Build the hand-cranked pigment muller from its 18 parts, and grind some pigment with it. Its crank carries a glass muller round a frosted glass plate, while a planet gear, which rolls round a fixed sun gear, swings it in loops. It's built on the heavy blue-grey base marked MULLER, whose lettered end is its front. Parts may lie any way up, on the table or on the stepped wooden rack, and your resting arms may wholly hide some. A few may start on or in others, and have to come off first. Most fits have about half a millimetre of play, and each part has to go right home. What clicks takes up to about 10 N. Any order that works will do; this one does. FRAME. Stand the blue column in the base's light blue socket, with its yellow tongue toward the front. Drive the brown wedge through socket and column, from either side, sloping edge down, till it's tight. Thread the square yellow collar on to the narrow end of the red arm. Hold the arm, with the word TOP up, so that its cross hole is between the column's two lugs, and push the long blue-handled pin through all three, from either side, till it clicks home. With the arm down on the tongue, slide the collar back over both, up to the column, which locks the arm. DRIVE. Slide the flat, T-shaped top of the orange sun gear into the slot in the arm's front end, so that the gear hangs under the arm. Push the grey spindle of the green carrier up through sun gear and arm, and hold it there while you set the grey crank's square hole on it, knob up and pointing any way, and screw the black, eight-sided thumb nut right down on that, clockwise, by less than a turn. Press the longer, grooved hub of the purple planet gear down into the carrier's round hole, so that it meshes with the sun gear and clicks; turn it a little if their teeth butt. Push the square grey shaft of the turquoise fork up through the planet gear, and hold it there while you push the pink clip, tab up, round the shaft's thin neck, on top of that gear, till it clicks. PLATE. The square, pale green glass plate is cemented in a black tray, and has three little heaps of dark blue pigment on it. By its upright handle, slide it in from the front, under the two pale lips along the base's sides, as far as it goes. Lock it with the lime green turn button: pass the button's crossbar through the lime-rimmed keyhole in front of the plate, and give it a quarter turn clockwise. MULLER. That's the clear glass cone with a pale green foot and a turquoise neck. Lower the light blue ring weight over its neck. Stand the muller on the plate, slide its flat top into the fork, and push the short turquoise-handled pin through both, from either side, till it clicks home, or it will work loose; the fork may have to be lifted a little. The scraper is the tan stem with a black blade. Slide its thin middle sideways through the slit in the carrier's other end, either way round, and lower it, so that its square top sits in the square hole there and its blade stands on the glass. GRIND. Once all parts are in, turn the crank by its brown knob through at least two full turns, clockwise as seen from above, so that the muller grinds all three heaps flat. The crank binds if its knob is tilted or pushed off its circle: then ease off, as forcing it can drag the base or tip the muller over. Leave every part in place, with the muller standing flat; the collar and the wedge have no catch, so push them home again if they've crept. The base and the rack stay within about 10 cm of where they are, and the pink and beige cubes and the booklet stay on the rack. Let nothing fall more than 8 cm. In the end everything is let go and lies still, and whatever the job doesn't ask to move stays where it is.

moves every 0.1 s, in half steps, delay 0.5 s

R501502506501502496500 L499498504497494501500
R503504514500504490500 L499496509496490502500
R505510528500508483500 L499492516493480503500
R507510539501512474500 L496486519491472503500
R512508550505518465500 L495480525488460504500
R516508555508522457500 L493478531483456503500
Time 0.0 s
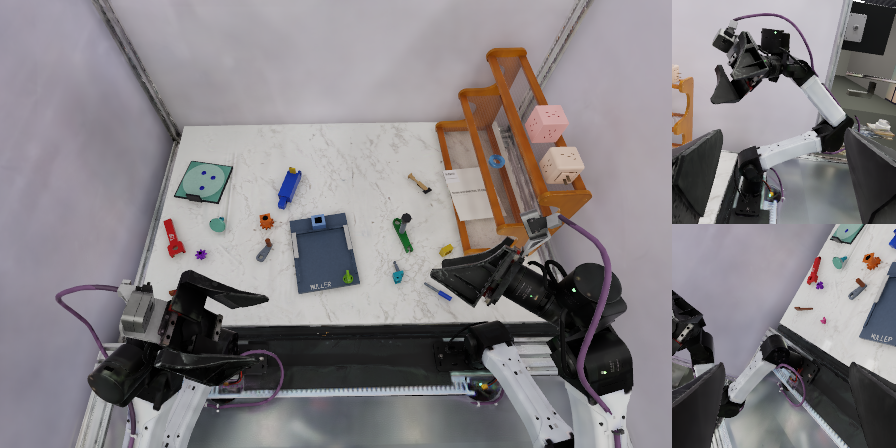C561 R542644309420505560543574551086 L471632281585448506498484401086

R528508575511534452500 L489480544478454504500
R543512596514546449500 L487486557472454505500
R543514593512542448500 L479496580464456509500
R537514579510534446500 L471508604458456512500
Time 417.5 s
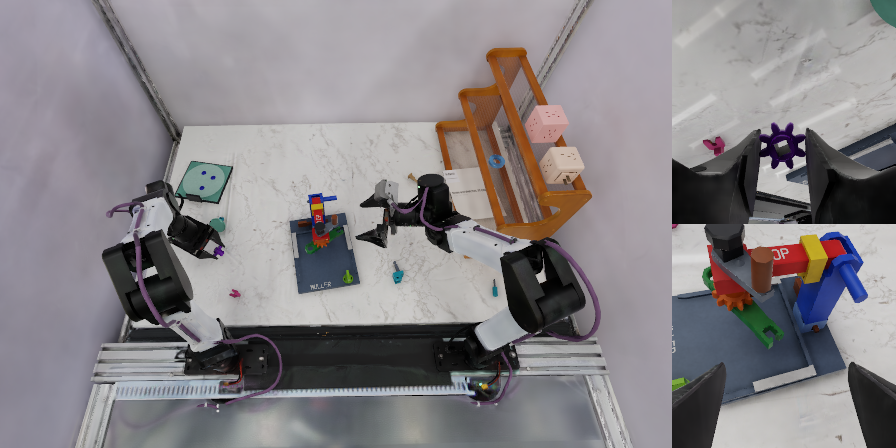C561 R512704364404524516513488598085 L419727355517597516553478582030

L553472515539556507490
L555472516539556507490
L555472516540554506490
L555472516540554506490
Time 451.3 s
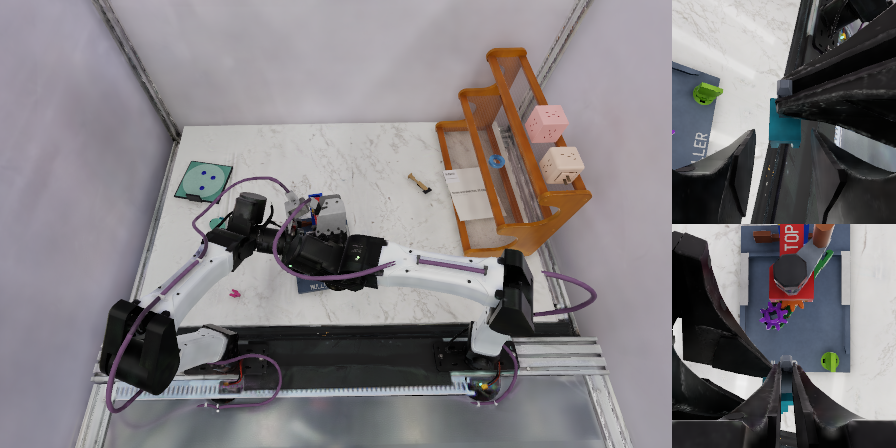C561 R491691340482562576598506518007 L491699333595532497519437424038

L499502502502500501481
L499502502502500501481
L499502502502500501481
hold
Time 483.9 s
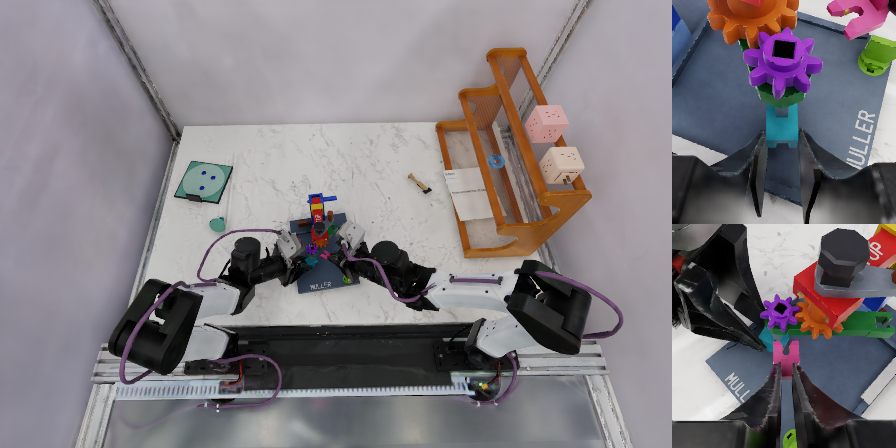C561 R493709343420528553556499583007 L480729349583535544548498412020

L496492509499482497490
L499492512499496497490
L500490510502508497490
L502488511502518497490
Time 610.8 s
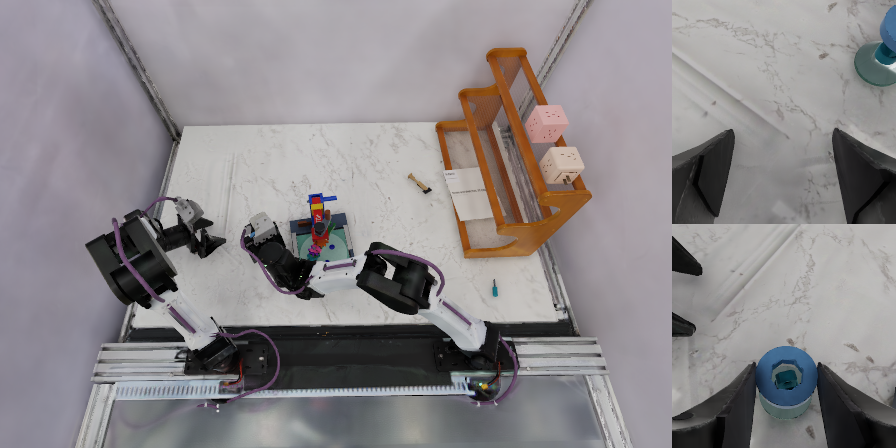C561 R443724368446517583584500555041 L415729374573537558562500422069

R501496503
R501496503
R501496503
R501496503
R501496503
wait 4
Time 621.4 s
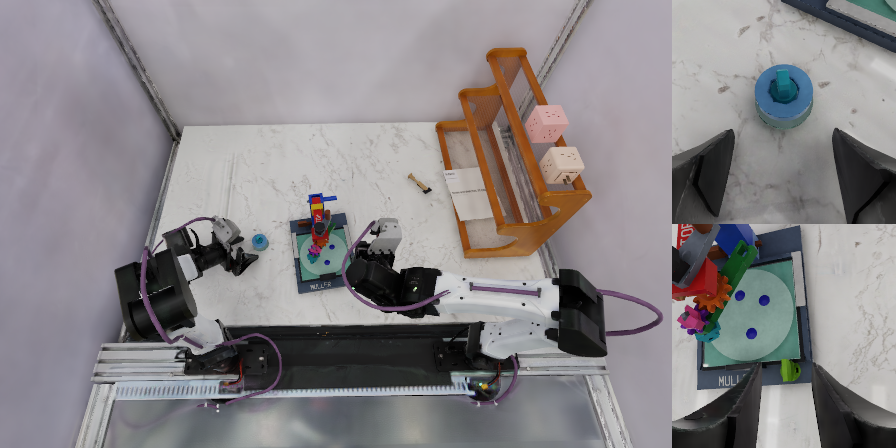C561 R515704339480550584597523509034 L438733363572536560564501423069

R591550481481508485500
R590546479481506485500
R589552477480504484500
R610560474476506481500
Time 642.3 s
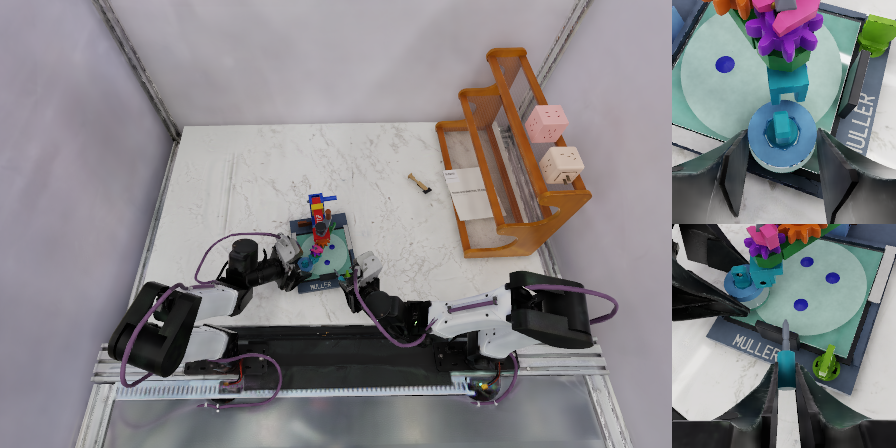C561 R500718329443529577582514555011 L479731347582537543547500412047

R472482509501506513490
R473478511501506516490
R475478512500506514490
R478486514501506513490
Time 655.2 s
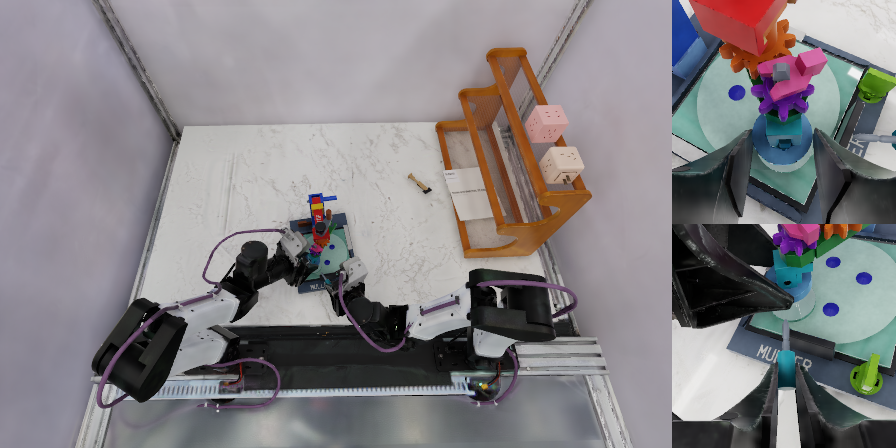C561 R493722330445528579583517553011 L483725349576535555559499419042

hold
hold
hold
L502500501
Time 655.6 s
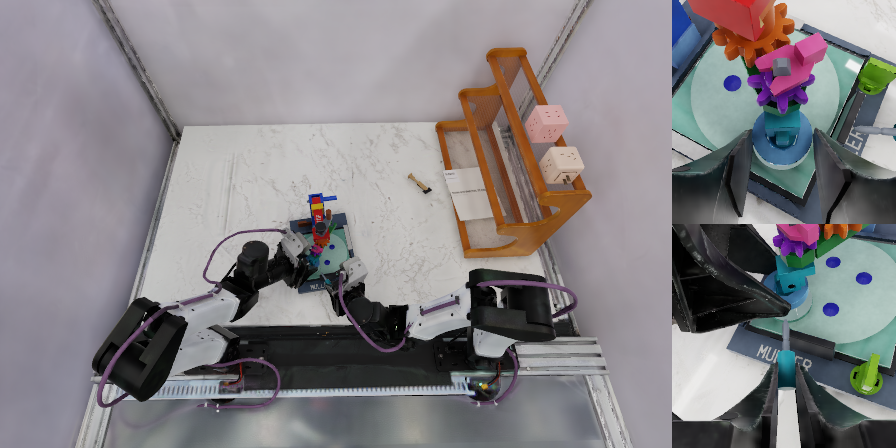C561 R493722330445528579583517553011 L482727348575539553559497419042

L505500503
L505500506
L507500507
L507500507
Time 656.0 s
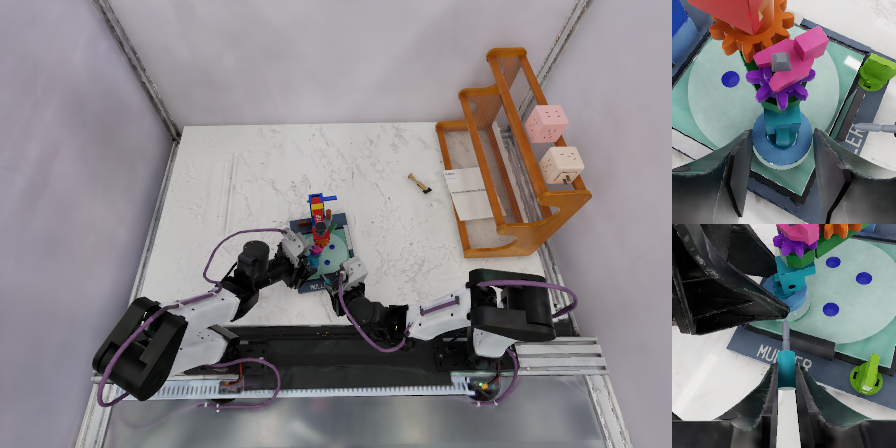C561 R493722330445528579583517553011 L482727348575540553559497419042

L507500507
L505500506
L505500506
L503500502
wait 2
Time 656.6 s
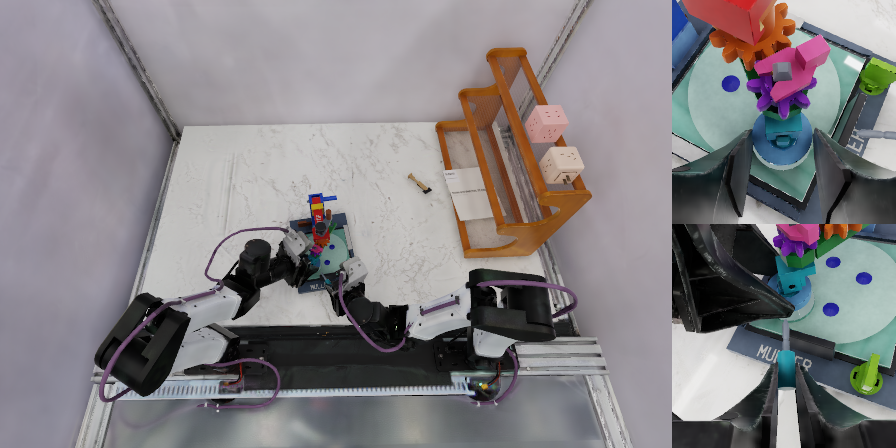C561 R493722330445528579583517553011 L483727349575540553558497419042

hold
L502500501500500500515
L502500501500500500515
L500500500500500500513
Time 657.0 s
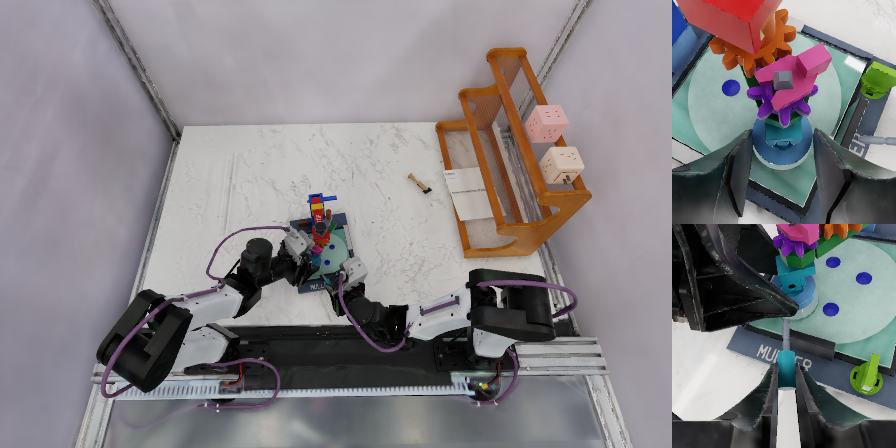C561 R493722330445528579583517553011 L484727349575540553558498419042

hold
hold
hold
hold
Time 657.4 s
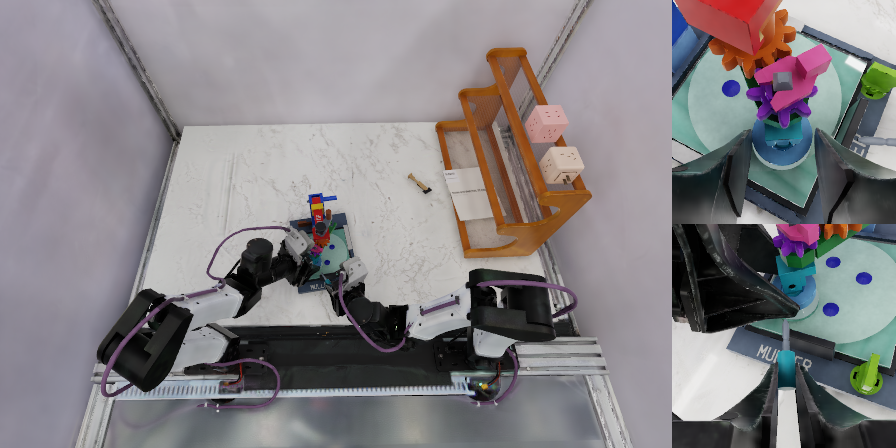C561 R493722330445528579583517553011 L484727349575540553559498419055

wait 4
L500490500502498497500
L498480499506496495500
L497470498508492491500
L493464495511490491500
L491472492507490493500
L488486489503490495500
L486508488497492501500
L486528485492494504500
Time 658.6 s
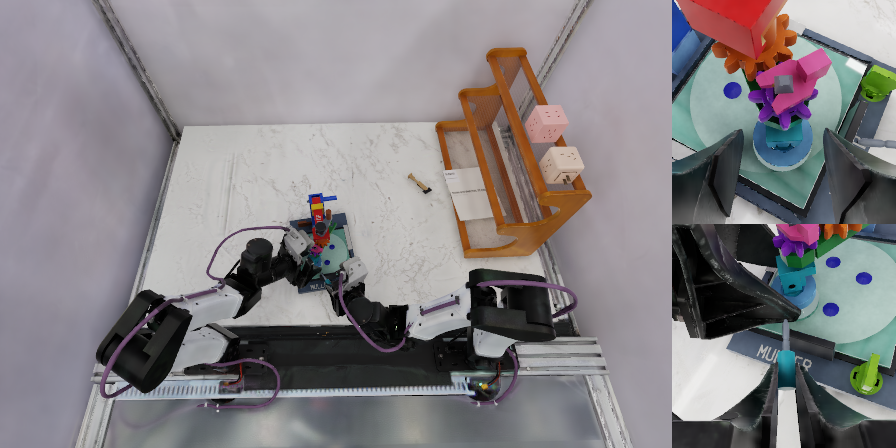C561 R493722330445528579583517553011 L484725350575537555559499420056

L486536485489496505500
L487538484489498505500
L489536485489498505500
L489534485491498506500
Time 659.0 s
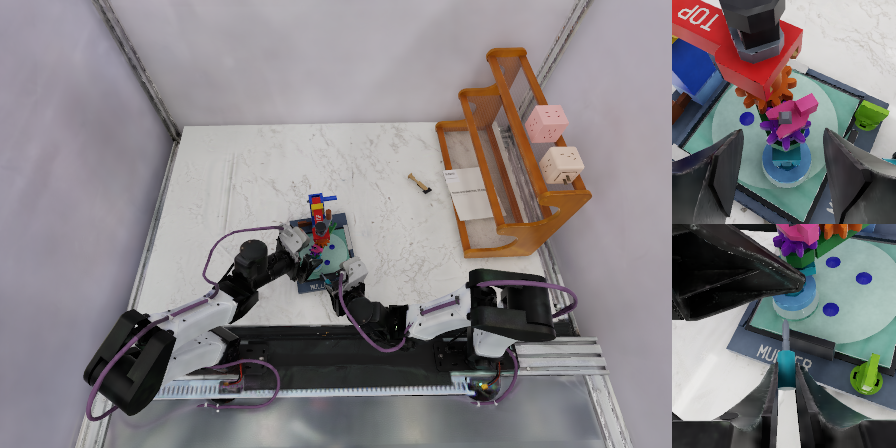C561 R493722330445528579583517553011 L484715351575526561562502422056

L491526489492498504500
L494518491495500504500
L498508496
L499504497
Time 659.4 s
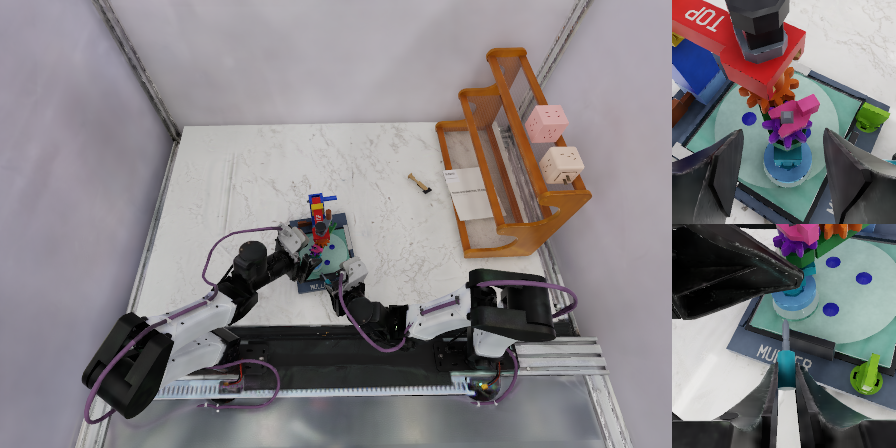C561 R493722330445528579583517553011 L484717350574527561563501422056

hold
hold
hold
L503498499500500500474
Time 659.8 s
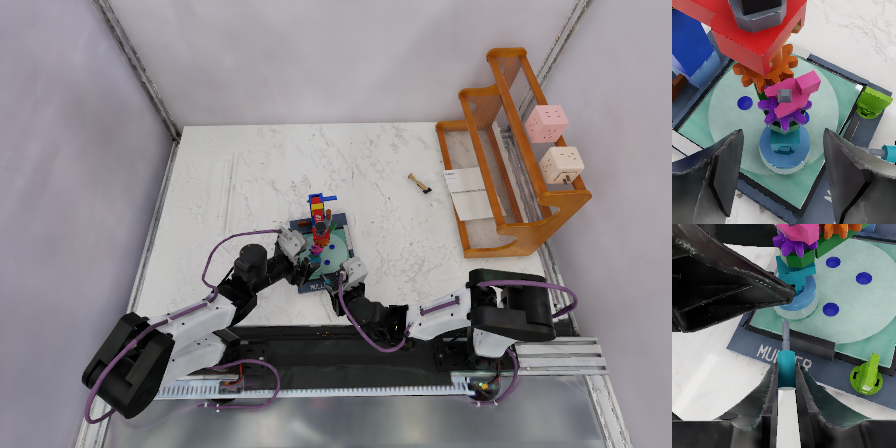C561 R493722330445528579583517553011 L483720349573531561564500423056

L503498499500500500474
L503498499500500500481
hold
hold
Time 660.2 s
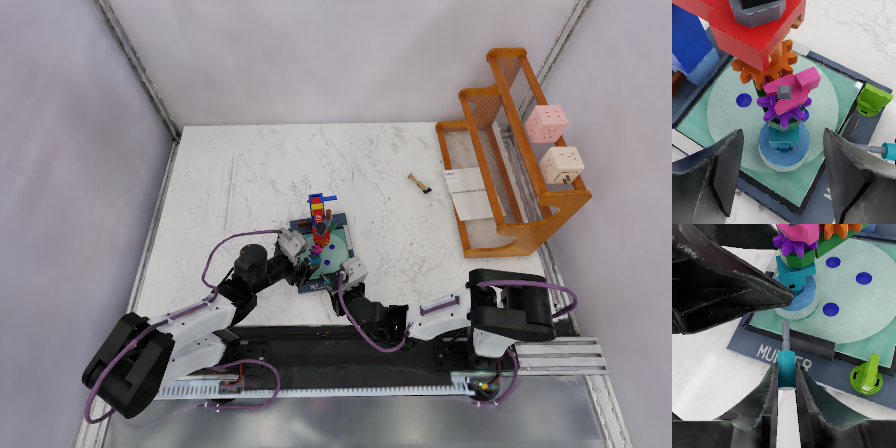C561 R493722330445528579583517553011 L483720349573531560564500423056

L502496501
L502496501
L502496501
hold
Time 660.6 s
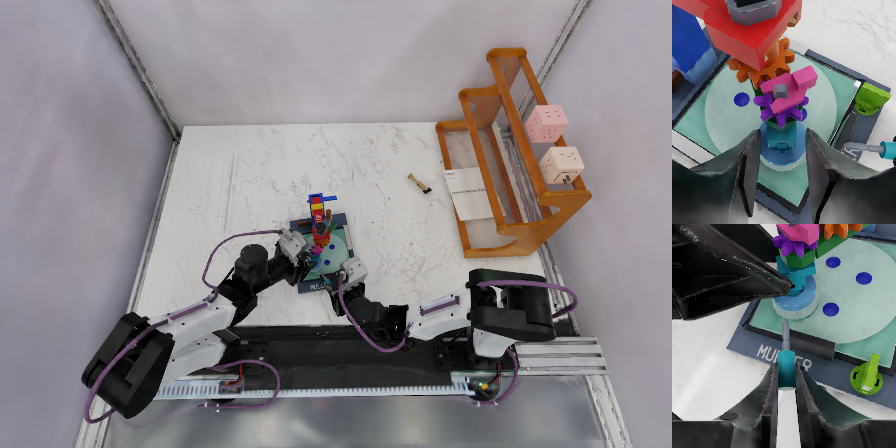C561 R493722330445528579583517553011 L483720348573532560563500423031

hold
hold
hold
hold
hold
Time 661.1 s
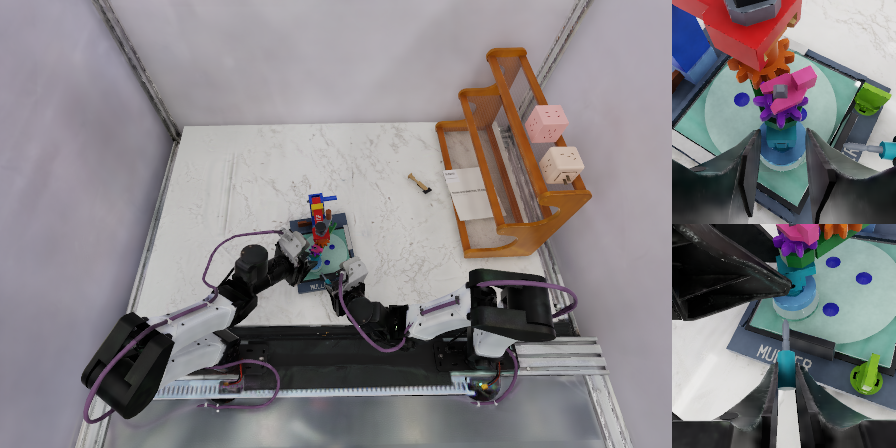C561 R493722330445528579583517553011 L483720348573532560564500423031

L501498503501500498469
L502498501501500498469
L502498501501500498481
L502498501501500498481
L502498501503500499481
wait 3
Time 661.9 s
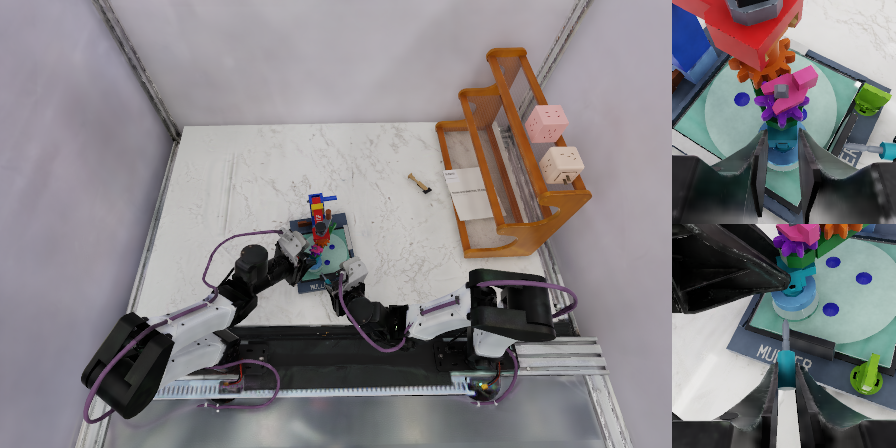C561 R493722330445528579583517553011 L483720348573531561564500423020

hold
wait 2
R498502506500494500490 L496500499
R498504513502490501490 L495500497
R497508522503482499490 L495500497
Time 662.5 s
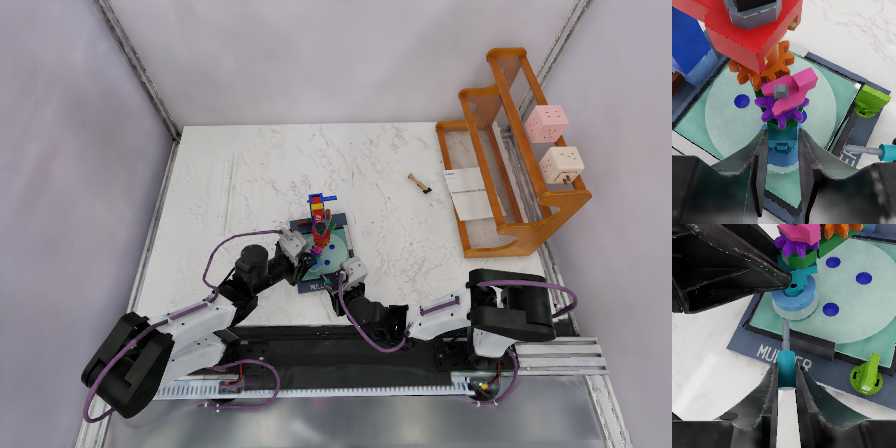C561 R493722330445528579583517553011 L483720349573531561564500423020

R496510524504478498490 L495500497
R490508515502478497490 L497500498
R485508507502478497490 L497500498
R483510503503480495490 L497502498
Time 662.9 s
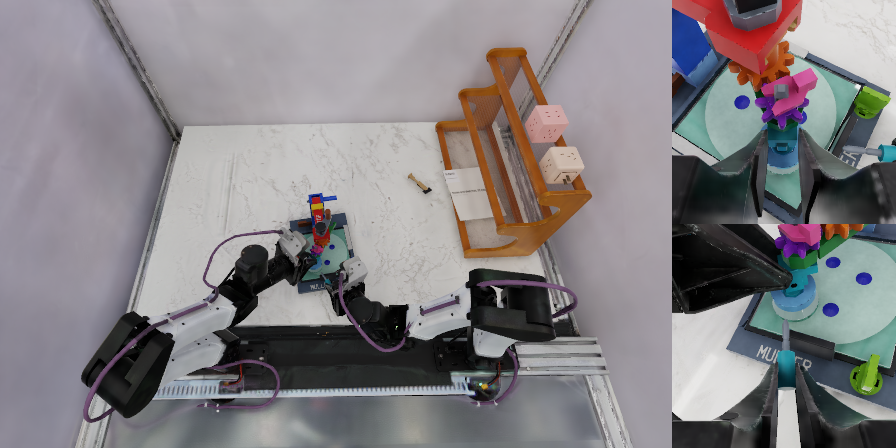C561 R493722331444527578583517553011 L483720349573531561564500423020

R485512504503482495490 L497502498
R485512507503486495490 L497504498
R483510507502488497490 L497506498
R481506506502490497490 L497506498
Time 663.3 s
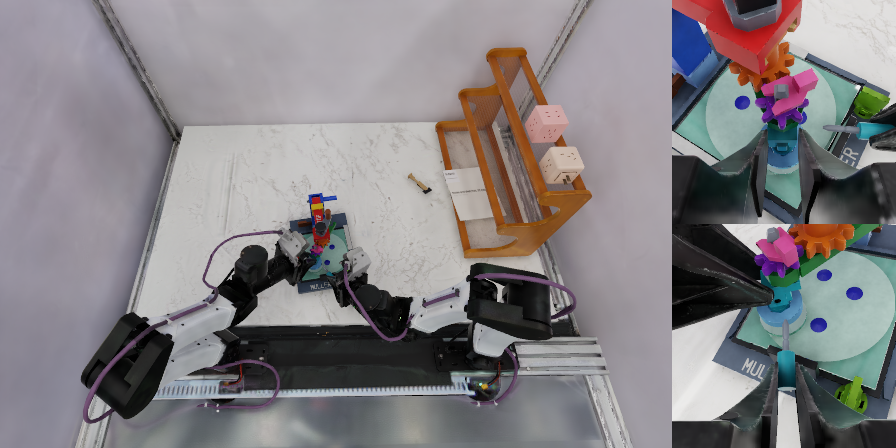C561 R494722336440527575580518557011 L483720349573530561564500423020

R482502505501492498490 L496506499
R482496502503494499490 L498506499
R482492502503494502490 L498506499
R482492502504494501490 L499504497
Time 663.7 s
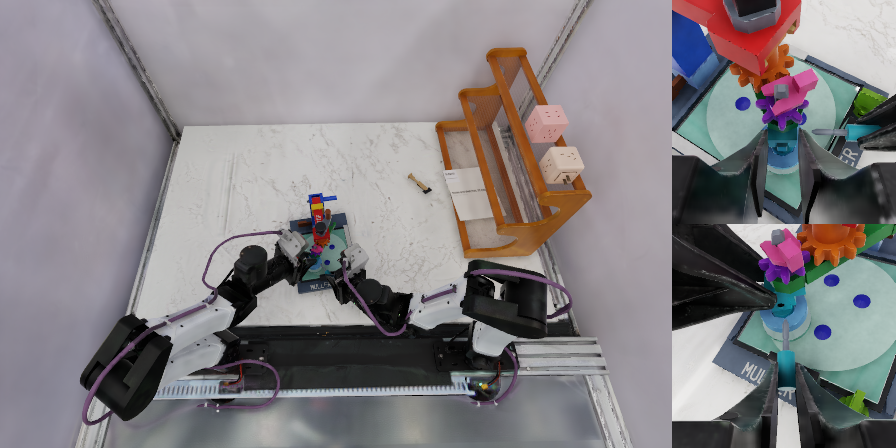C561 R493723337437527573577517561011 L483719348573530561564500423020

R482492502503494502490 L498504499
R483492500 L499504497
R484492501
R486490503
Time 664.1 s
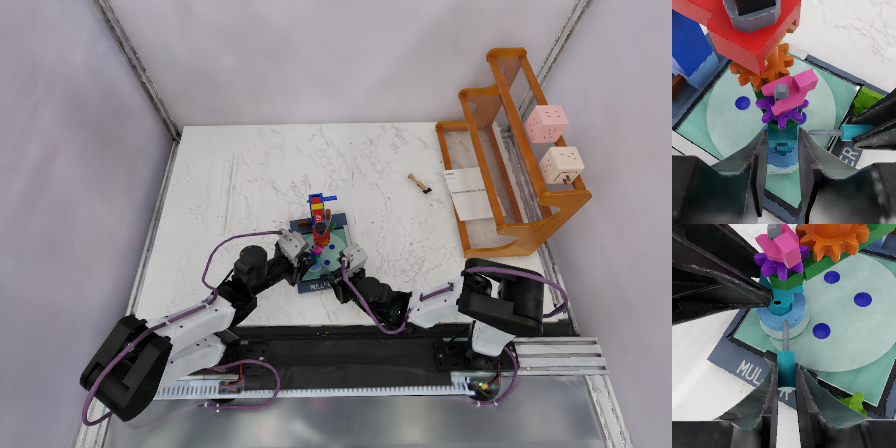C561 R493724338436528572577516562011 L483719348573530561564501423020

R492492502
R497496501
hold
hold
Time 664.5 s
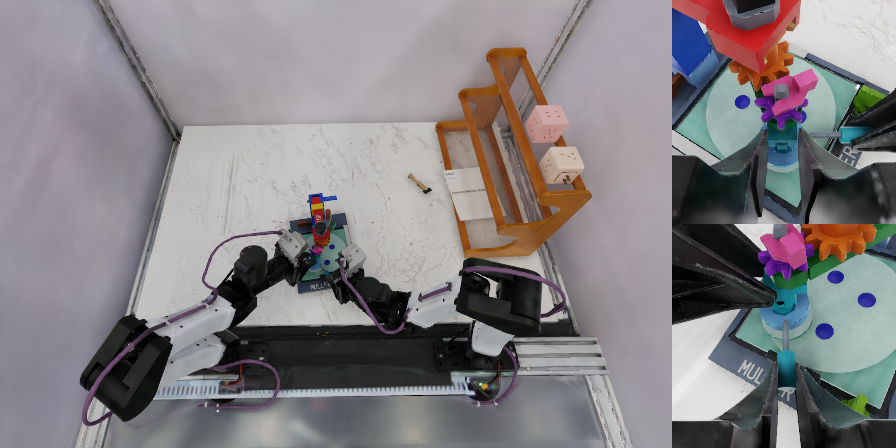C561 R492724338435528571576515564011 L483719348573530561564501423020

hold
hold
R503502502
R502500504
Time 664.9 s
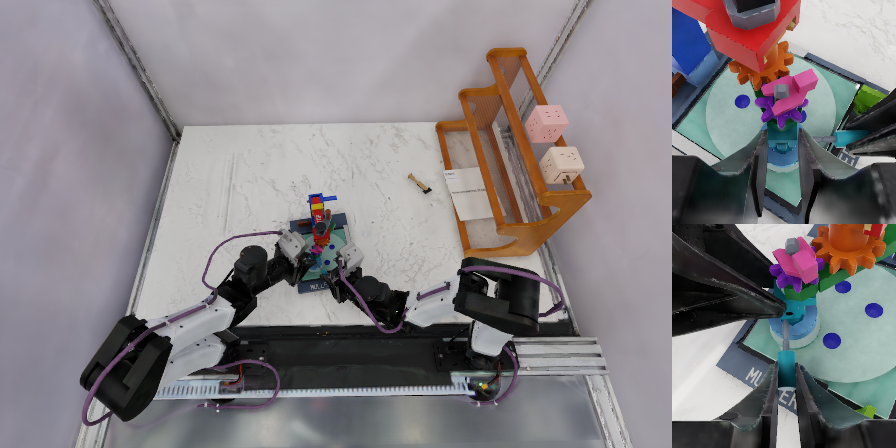C561 R490723338434527570575516564011 L483720348573531561564500423020

R503500507
R501500506
hold
hold
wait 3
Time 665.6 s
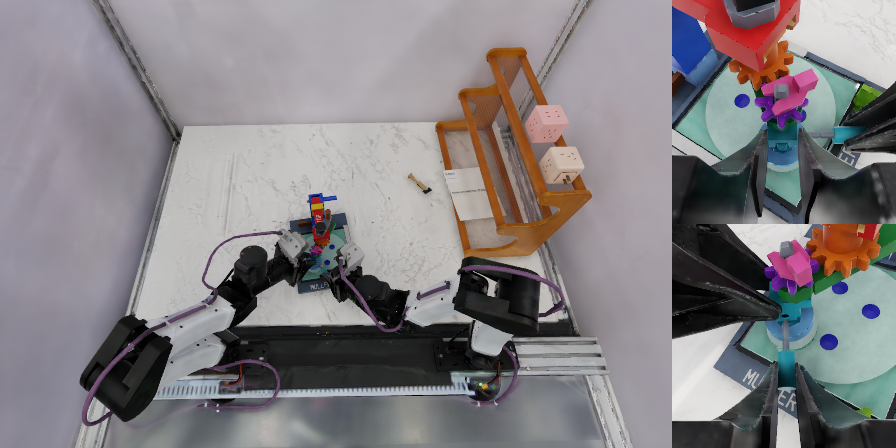C561 R491723339434527571575516564011 L483720348573531561564500423020

R498500499 L500502500
R497500501
hold
R496502502
R498504503
R497504505
R495504507
R495504507
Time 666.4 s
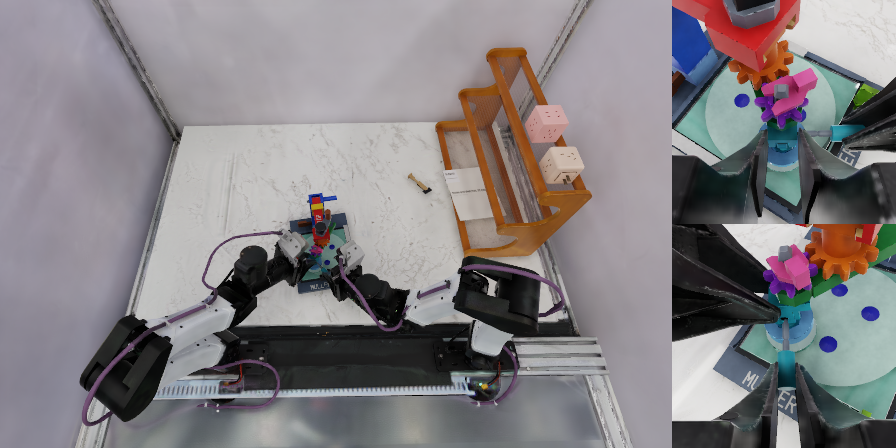C561 R490723339434526570575516564011 L483720348573531561564500423020

R495504507
R497502505
R498502503
hold
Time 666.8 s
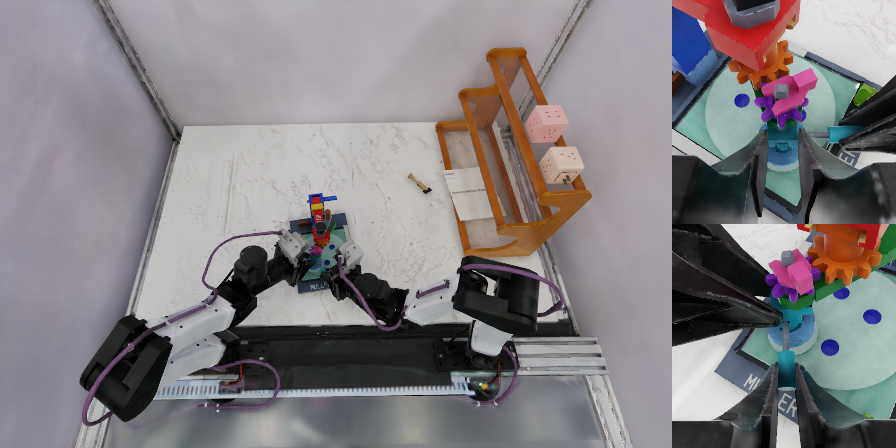C561 R490723339434526570575516564011 L483720348573531561564500423020

hold
R498502503
R495500507
R494500508
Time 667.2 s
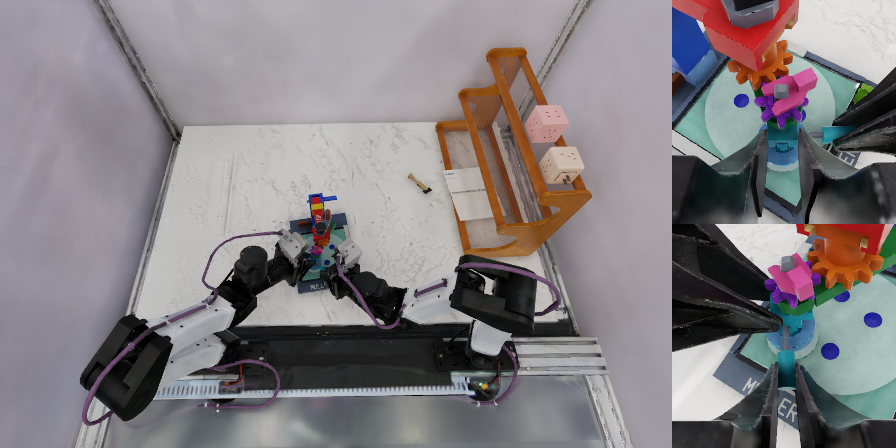C561 R489723340434527570575516564011 L483720348573531561563501423020

R493500510
R493498510
R493498510
R493498510
R492498512
R492498512
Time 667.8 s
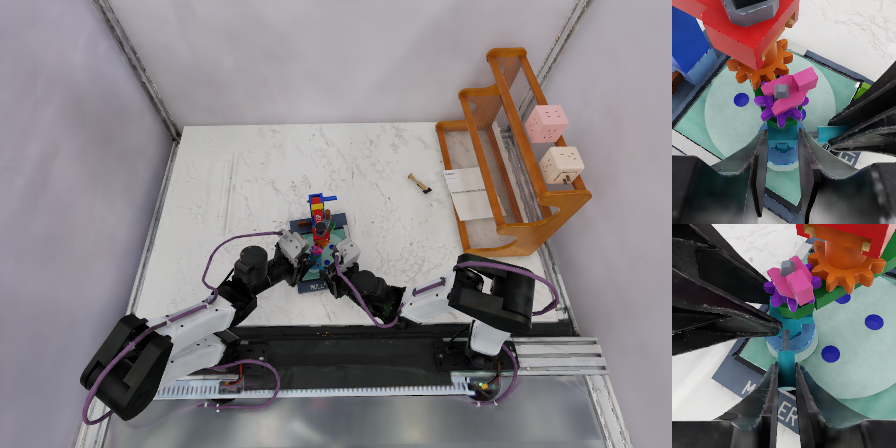C561 R488724341434527570575516564011 L483720348573531561564501423020

R492498512
R492498512
R492498512
R494498508
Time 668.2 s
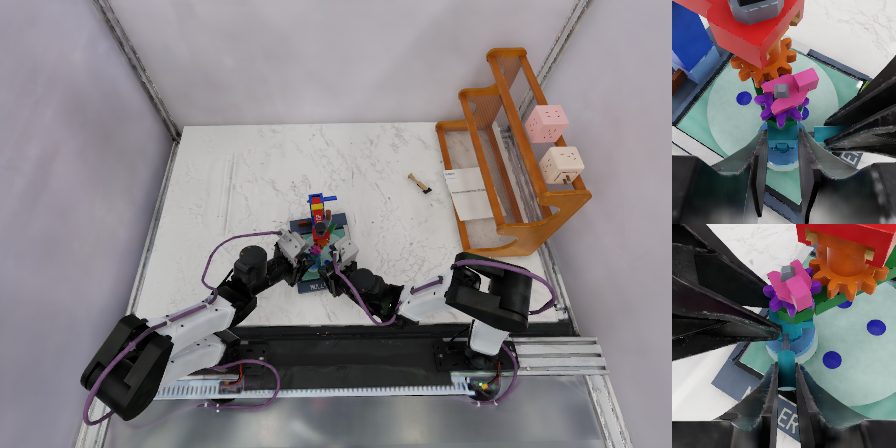C561 R487724342434527570575516564011 L482720348573531561564501423020

R498498506
hold
hold
hold
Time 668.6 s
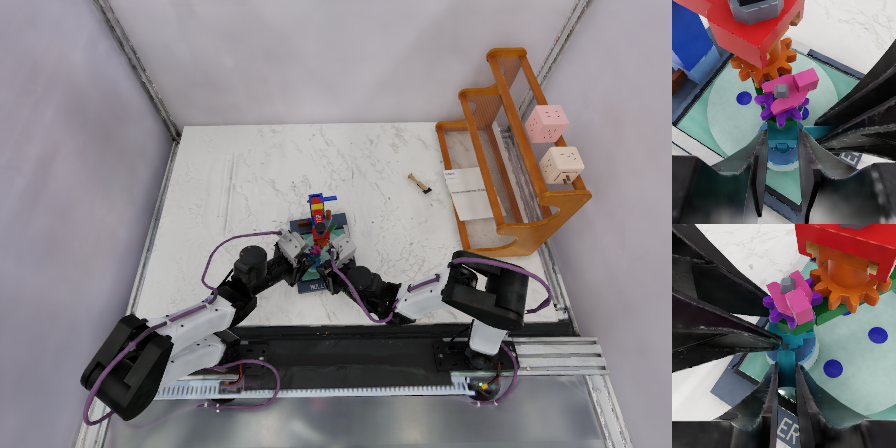C561 R486724343434527570575516564011 L482720348573531561564501423020

hold
hold
hold
hold
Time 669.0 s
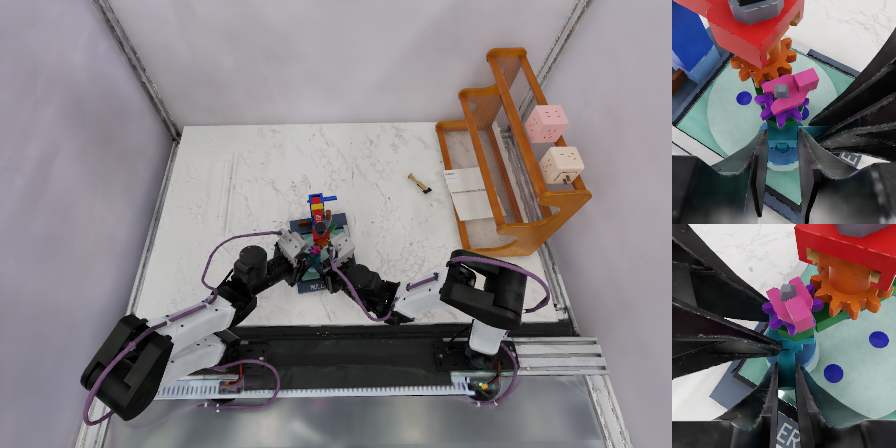C561 R486724344434527570575516564011 L482720348573531561564501423020

hold
R497490508503504502490 L503498499498502499490
R495480511504504505490 L504498498
R491472516506506509490 L505498496
R489464519505506513490 L506500495497504498490
R487456522507508517490 L508500491497506498490
R486452524509508518490 L511500488495508497490
R486446527508508520490 L513502485495510497490
R485442529510508521490 L514502483495510497490
R484436530510510524490 L515502481495512497490
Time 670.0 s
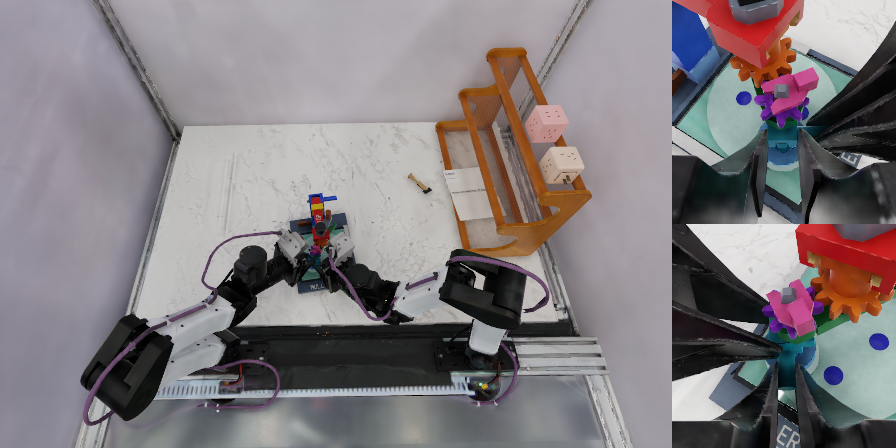C561 R485724344434527570575516565011 L482720348573531561564501423020

R482432533512510525490 L516502480492512497490
R482428533511510527490 L518502478492512497490
R482430533511510527490 L518502478492512497490
R483430535511510527490 L518504478493512495490
R483430535511510527490 L518504478493512495490
R483430535511510527490 L518502478493512495490
R483430535511510527490 L518502478493512495490
R483430535512510525490 L518502478493512495490
R483430535511510527490 L518502478493512495490
R483430535511510527490 L518504478493512495490
R483428535511510527490 L518502478493512495490
R483430535511510527490 L518502478493512495490
R486442527510508521490 L514502483493510495490
R491454520507508517490 L512500486495508497490
R491454520507508517490 L512502486495510497490
R494462515505506513490 L510500490495508497490
R496470512505506511490 L508500491497506498490
R499476509503504509490 L507500493497506498490
R499478509504504508490 L506500495497506498490
R499484504503504507490 L505500496
R501488503502504504490 L504498498498504499490
R503494499501502503490 L503498499
R504498498500502500490 L503498502
R505498496 L503498502
R504498498 L503498502
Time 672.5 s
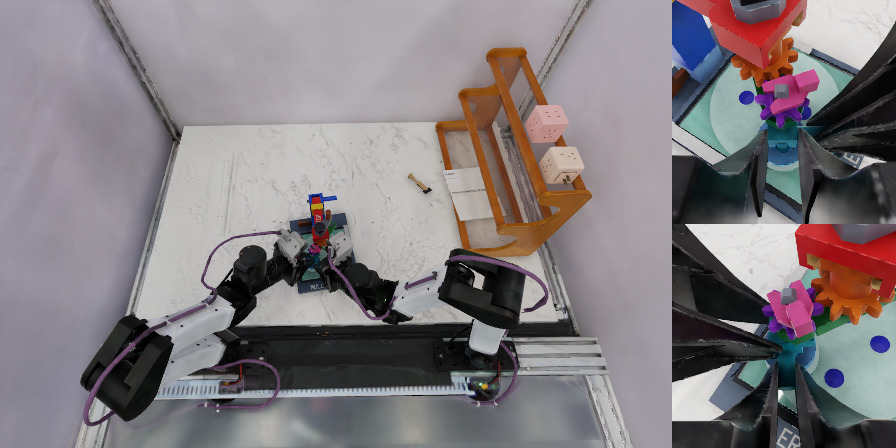C561 R485724344434527570575516565011 L482720349573531561564501423020

R506498499
R504498498 L503498502
R504498498
R504498498
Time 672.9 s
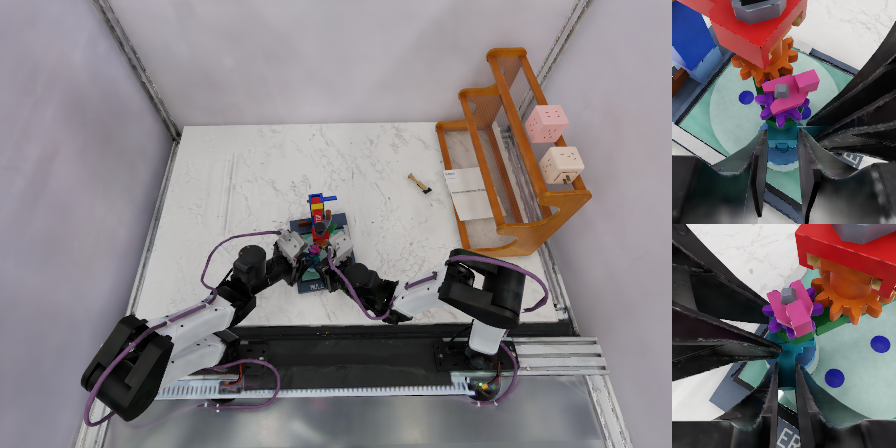C561 R485724344434527570575516565011 L482720349573531561564501423020

R506498499
R504498498
R504498498
R504498498
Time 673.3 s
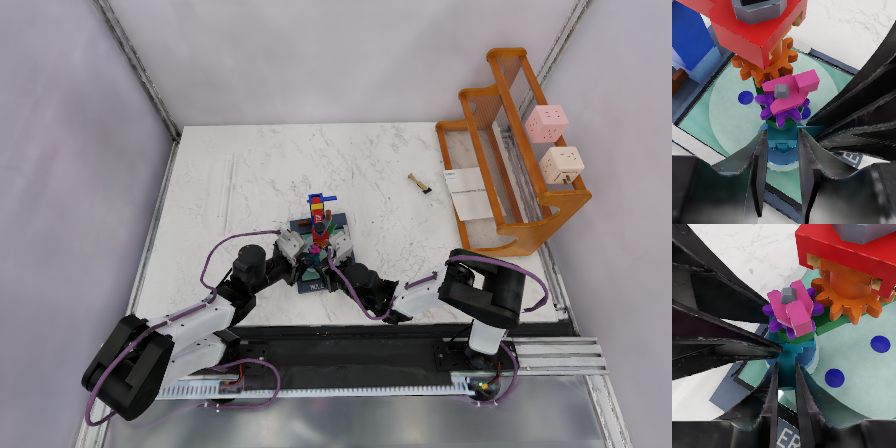C561 R485724344434527570575516565011 L482720349573531560563500423020

R504498498
R505498496
R506498495
R506498495500502500514
R506498495500502500512
R508498496500502500511
R506498495 L498498503
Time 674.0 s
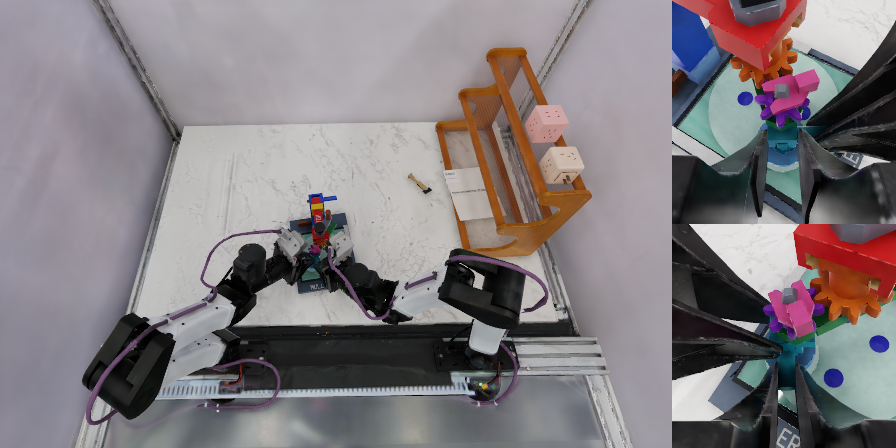C561 R485724345434527570575515564011 L482720349574531560563500422020

R505500493 L494498505503494499490
R505500493 L495498504502494501490
R505502493 L495498504502494501490
R505504493 L495498504502494501490
R505506493 L495498504503494502490
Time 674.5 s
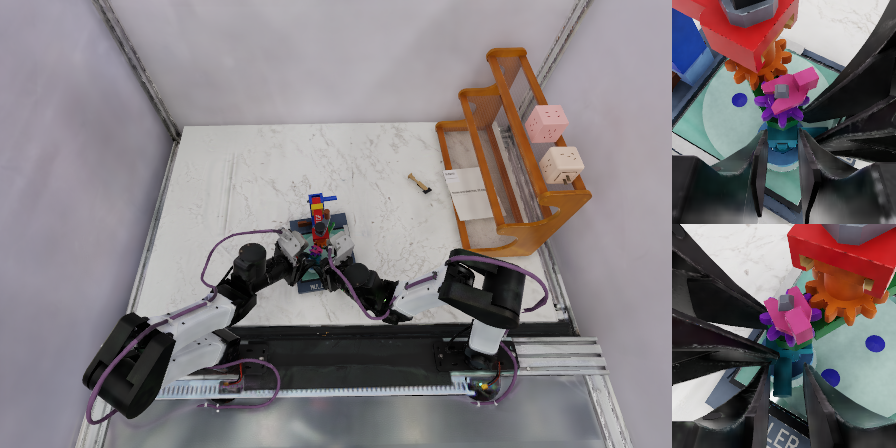C561 R486724345435527571576515563022 L483720348575531558562499421020

R503506495 L495498504
R502508494 L495498504
R501506496 L497498505
R499504497 L497498505
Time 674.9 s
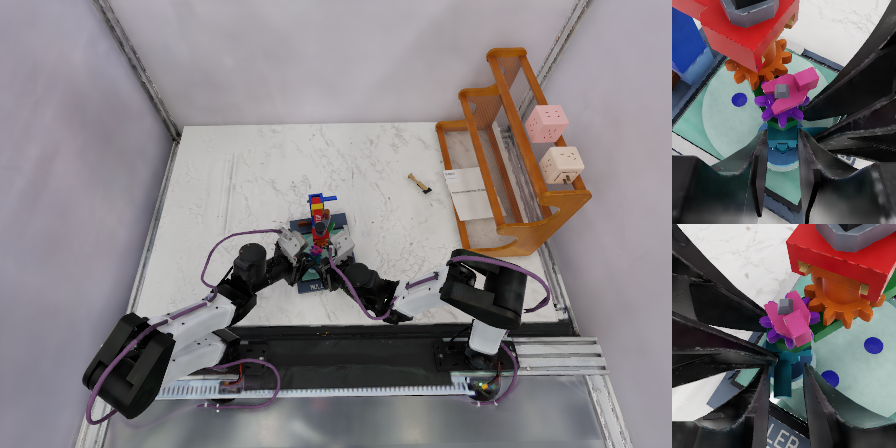C561 R486723345435527571576515563022 L483720348575532559562499422020

L498500503
hold
hold
R504500491
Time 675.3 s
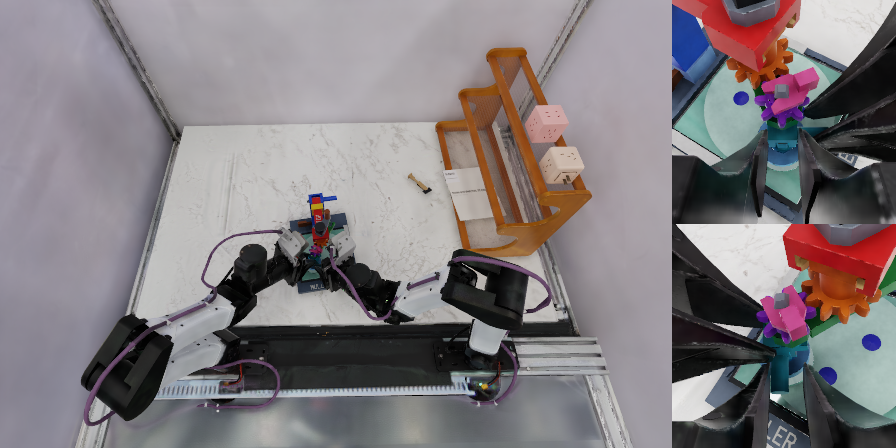C561 R486723345435527571576515563022 L482720348573532560563500423020

R511498484 L497498501
R516496477
R518492481
R515490486
R515496489
R513500492
R513500492
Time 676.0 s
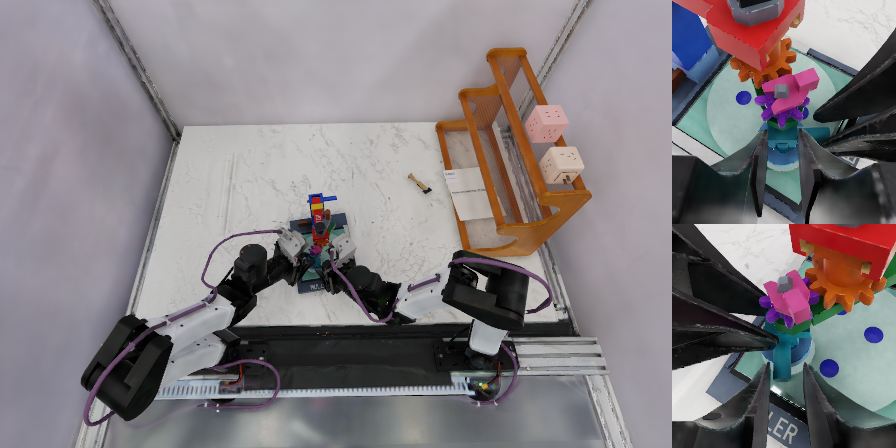C561 R488724342435528570575515564022 L482720349573532560564500423020

R513500492
R512498489
R510500492 L501500498501502498516
R507500497 L501500498501502498516
